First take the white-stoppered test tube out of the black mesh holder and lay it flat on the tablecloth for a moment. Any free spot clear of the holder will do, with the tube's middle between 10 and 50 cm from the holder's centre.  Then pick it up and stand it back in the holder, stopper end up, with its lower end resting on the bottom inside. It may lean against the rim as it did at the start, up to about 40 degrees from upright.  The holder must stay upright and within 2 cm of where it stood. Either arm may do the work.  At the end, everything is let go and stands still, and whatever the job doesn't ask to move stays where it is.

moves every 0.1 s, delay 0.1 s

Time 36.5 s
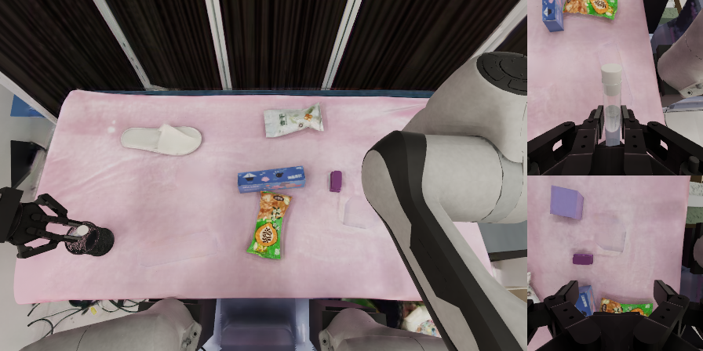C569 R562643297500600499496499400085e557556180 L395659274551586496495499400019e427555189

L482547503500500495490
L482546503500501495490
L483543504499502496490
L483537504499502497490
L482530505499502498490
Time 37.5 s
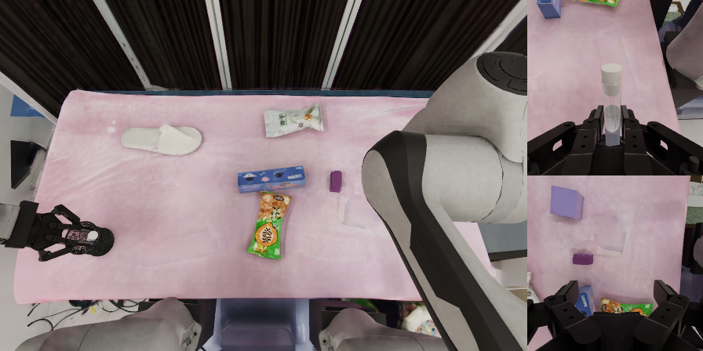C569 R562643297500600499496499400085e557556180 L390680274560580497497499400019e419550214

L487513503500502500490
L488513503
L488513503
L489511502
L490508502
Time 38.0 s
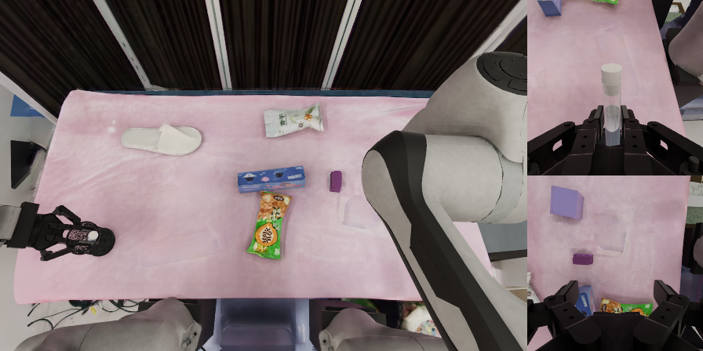C569 R562643297500600499496499400085e557556180 L388683275561579498497499400019e418550221

L491506502
L491504502
L492503502
L492503502
L493503502
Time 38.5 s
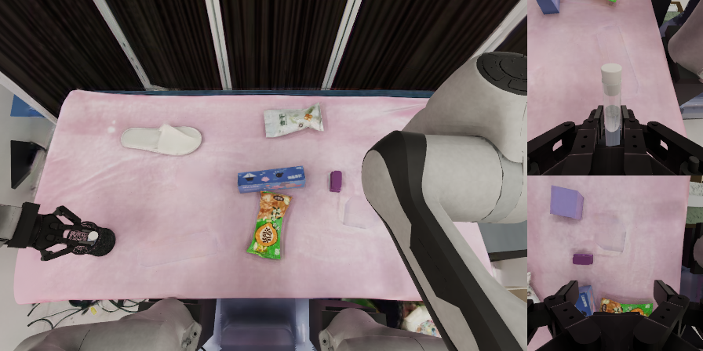C569 R562643297500600499496499400085e557556180 L387684275561580497496499400019e417550224

L495502502
L498502501
hold
hold
hold
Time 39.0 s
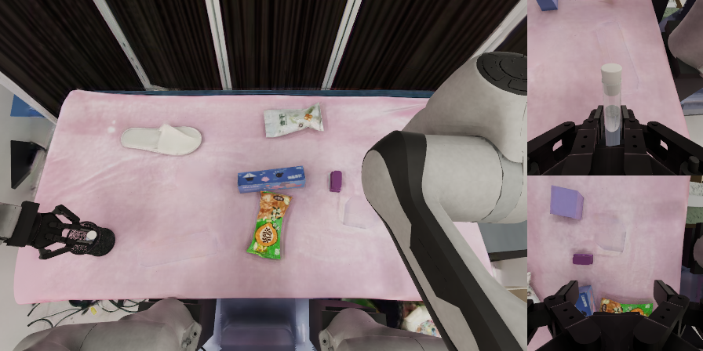C569 R562643297500600499496499400085e557556180 L386685275560580496495499400019e417551226

L500499499500500499532
L500499500500500499532
L500499500500500499532
L501499499500500499524
L501499499500500499516
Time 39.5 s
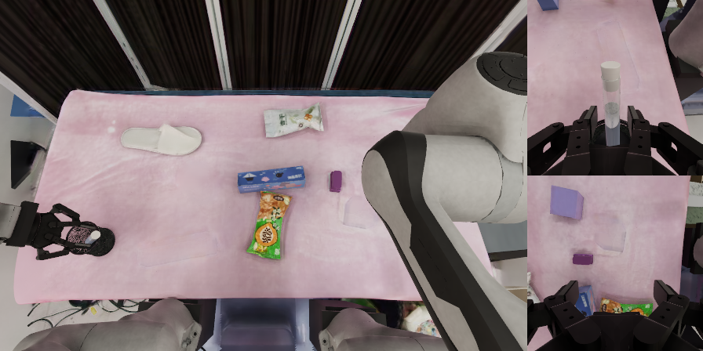C569 R562643297500600499496499400085e557556180 L385685275560580497495499400039e417551226

L502499499500500499508
L502499499
L502499498
L502499498
hold
hold
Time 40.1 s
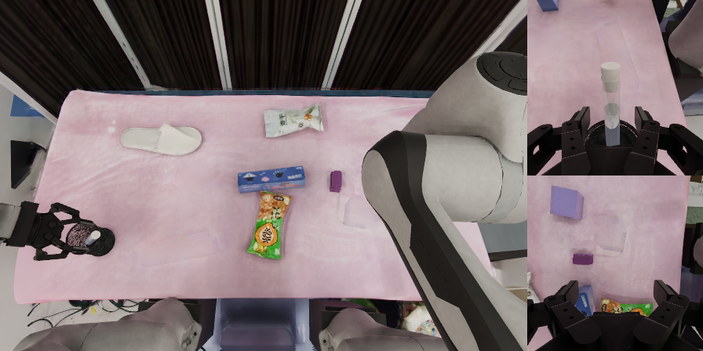C569 R562643297500600499496499400085e557556180 L386685275560580496495499400051e417551226

hold
hold
L493491500500500500510
L486482500500500500510
L477469501500500501521
L471458501500500501513
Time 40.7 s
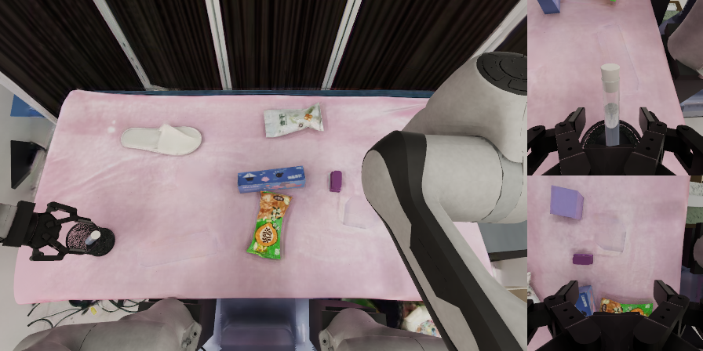C569 R562643297500600499496499400085e557556180 L384683275561579497495500400061e417551225

L471454500499500502523
L473453500499500502515
L482467499498499502511
L490480499498499502506
L497491497497499502500
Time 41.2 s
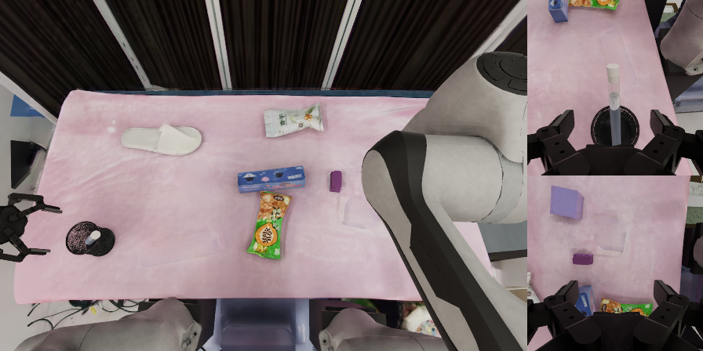C569 R562643297500600499496499400085e557556180 L375669276561579498494502400085e417550221

L500497497496499501500
L500498497496499502500
L499498497497499502500
L499498498
L500497500
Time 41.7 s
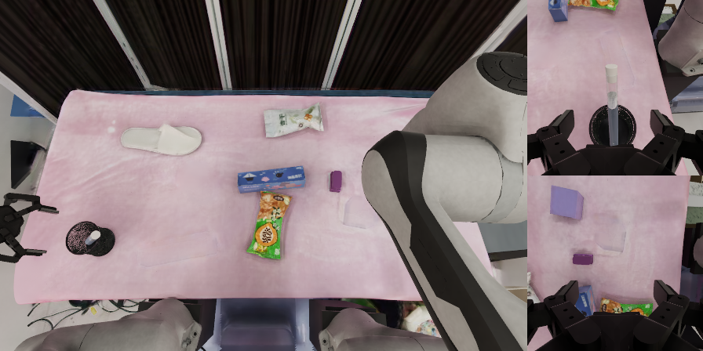C569 R562643297500600499496499400085e557556180 L375668276561579497495500400085e417550220

L501498501
L501499501
L502500501
L502501501
L502501501
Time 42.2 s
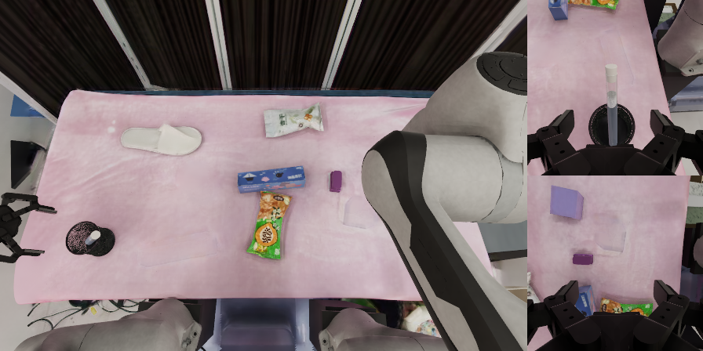C569 R562643297500600499496499400085e557556180 L374667276560580497495499400085e417550218

L502502500
L501502500
hold
hold
hold
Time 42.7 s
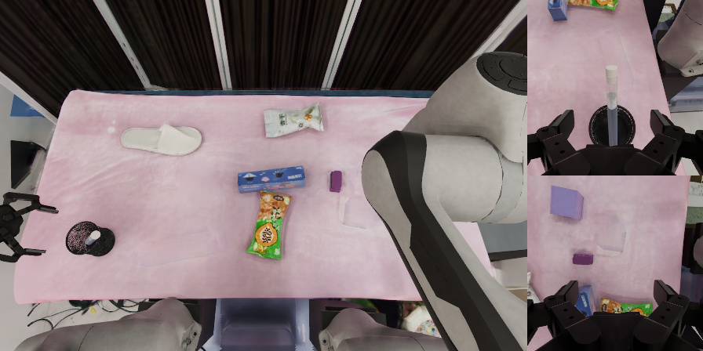C569 R562643297500600499496499400085e557556180 L375667276560580496495499400085e417550218

hold
hold
hold
hold
hold
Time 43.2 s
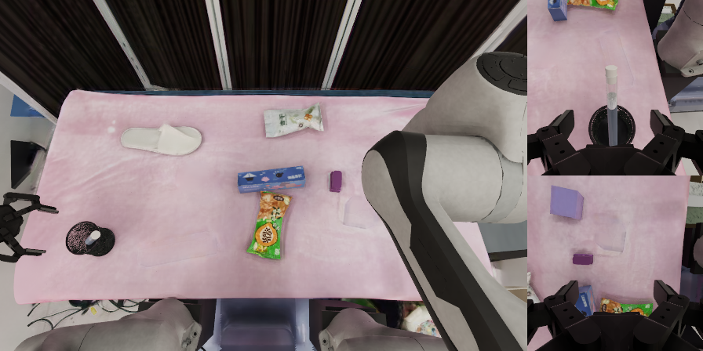C569 R561643297500600499496499400085e557556180 L375667276560580496495499400085e417550218

hold
hold
hold
hold
hold
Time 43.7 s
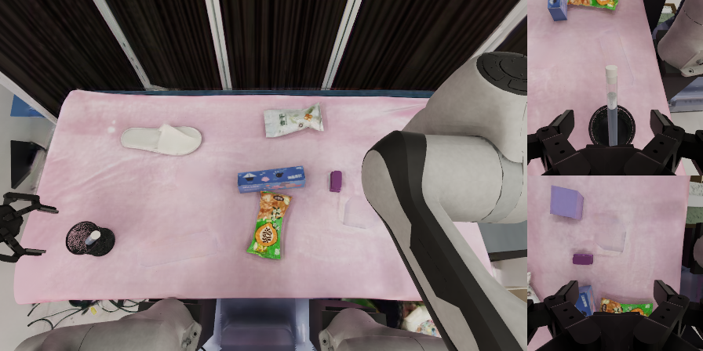C569 R561643297500600499496499400085e557556180 L375667276560580496495499400085e417550218

done
